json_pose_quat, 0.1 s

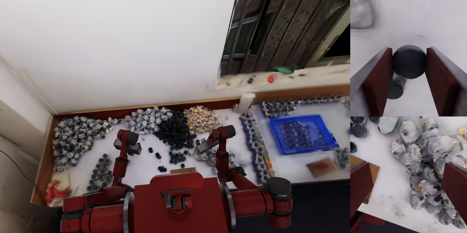R 371 -206 170, 13 5 -99, 42 -91 1, 64. L 437 270 73, 0 0 -100, -36 -93 0, 28. Camera -105 7 1372, 52 -4 -85, -10 -99 -2
{"right": {"position": [0.371, -0.206, 0.170], "rotation": [0.011, -0.975, -0.213, -0.070], "gripper": 0.064}, "left": {"position": [0.437, 0.270, 0.073], "rotation": [0.000, 0.983, -0.183, 0.002], "gripper": 0.028}}

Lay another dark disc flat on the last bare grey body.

{"left": {"position": [0.468, 0.307, 0.074], "rotation": [-0.001, 0.989, -0.145, 0.003], "gripper": 0.000}}
